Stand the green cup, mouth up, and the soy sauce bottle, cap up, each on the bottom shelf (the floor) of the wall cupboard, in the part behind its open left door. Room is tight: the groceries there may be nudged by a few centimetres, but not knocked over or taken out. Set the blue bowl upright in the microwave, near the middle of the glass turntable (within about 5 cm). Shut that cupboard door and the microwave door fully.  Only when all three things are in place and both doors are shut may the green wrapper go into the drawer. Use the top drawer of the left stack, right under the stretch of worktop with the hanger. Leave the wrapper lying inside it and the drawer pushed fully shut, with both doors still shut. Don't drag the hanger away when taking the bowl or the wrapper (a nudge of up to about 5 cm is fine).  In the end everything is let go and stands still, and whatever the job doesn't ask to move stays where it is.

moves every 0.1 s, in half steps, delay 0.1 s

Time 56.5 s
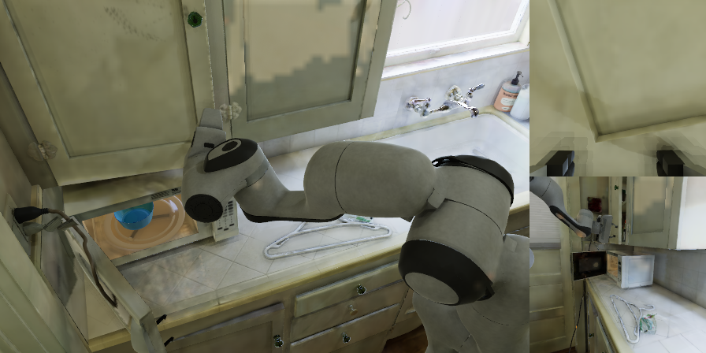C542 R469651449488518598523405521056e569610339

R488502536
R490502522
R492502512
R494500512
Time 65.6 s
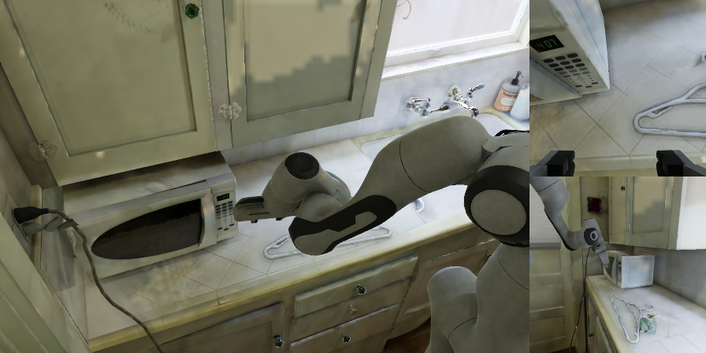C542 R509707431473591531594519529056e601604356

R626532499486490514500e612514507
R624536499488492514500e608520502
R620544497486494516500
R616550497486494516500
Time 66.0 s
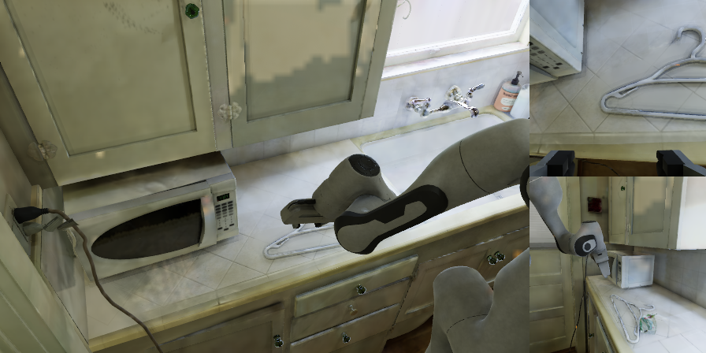C542 R536715431462591519590531531056e625608359

R614556497488494518500
R614564495488496518500
R606574494490498520500
R602578494490500520500
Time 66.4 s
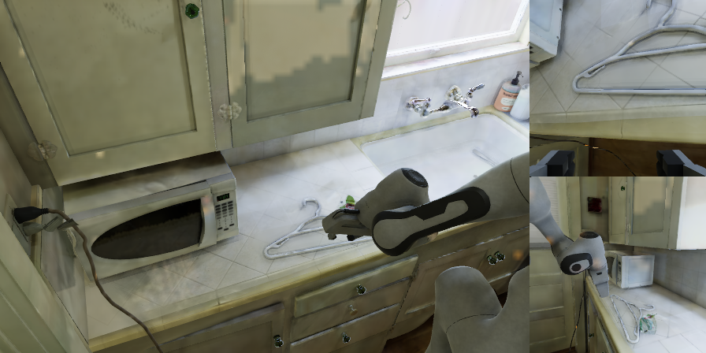C542 R561728430450586510584545529056e647618359

R594586492492502520500
R588592492492502522500
R586598494492502522500
R582598496492502522500
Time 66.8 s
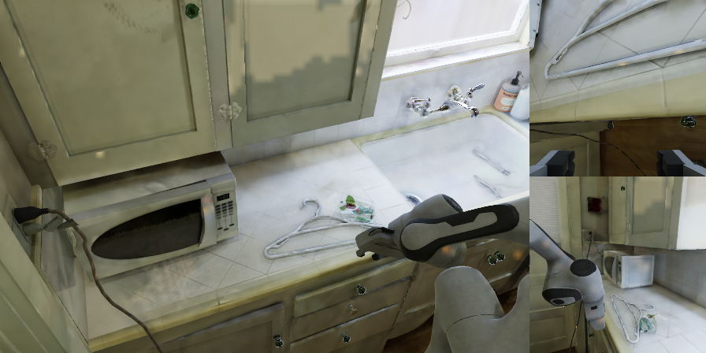C542 R581746427438578506577559523056e665634358

R574606498496506524500
R566612500500508526500
R544614502506508528500
R530610508508508528500
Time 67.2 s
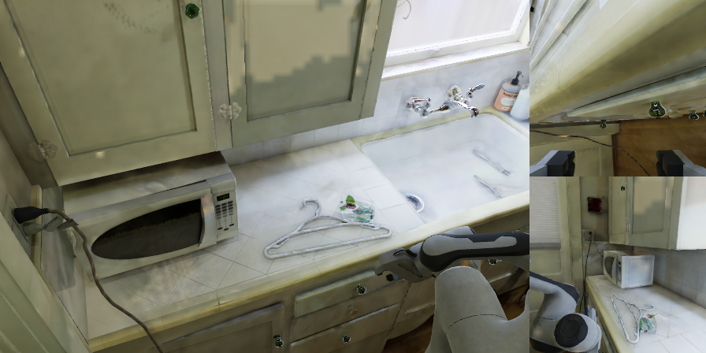C542 R594766426427568507568571518056e678655354

R508596512510510524500
R496584514512510522500
R492554512510506514500
R498534508506504510500
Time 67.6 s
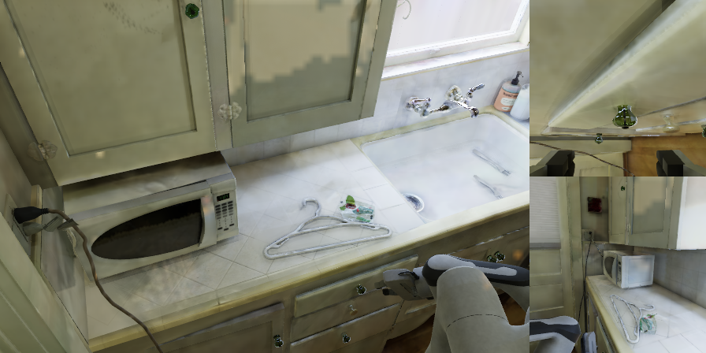C542 R596788428416552518554582519056e684686347

R504510504
Re500498504
Re500494506
hold
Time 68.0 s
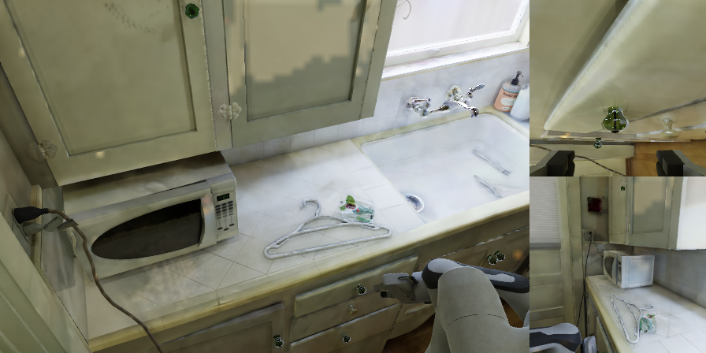C542 R596791428415549519552583520056e684693345

hold
hold
hold
R488506506502500500495
R476514510502500498495
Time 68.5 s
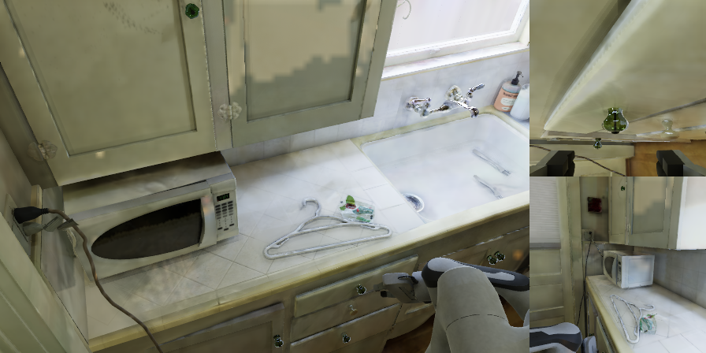C542 R596791429415549519552583520055e684693347

R456526518500500498495
R448534522
R454532520
R466526512
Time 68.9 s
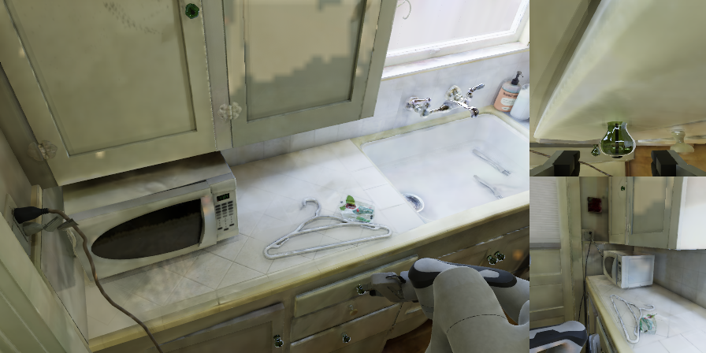C542 R589795431415549519552583520049e683696354

R482516504500502500495
R488510502500500500495e494502522
R492508502500500500495e496496518
R496504502500500500495
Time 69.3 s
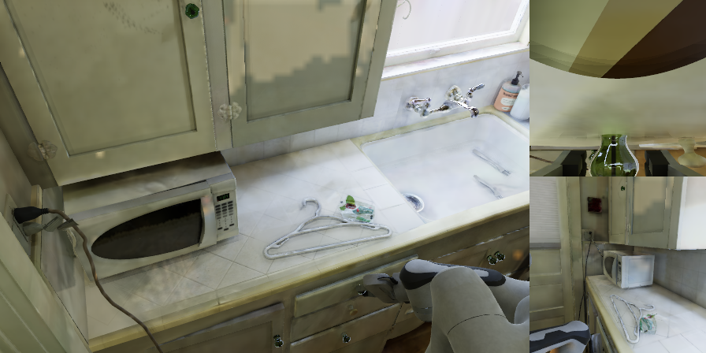C542 R584799433415549520552583520040e681700359

R500500502500500500495
R502500498500500500495
R504500490500500500495
R504502484500500500495
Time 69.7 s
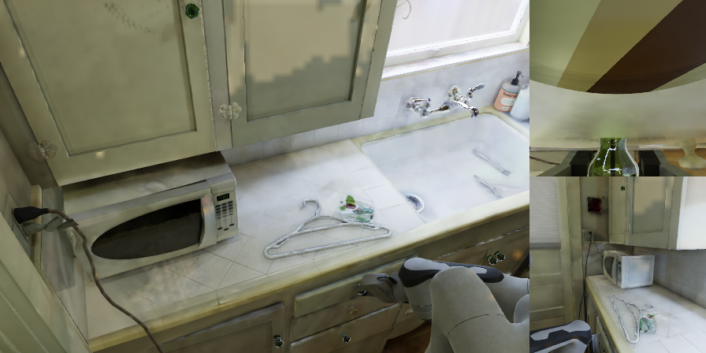C542 R583798433415549520552583520029e681700360

R514500462500500498495
R522500442500500500495
R530500422500498500495
R530500420500500500508e514472440
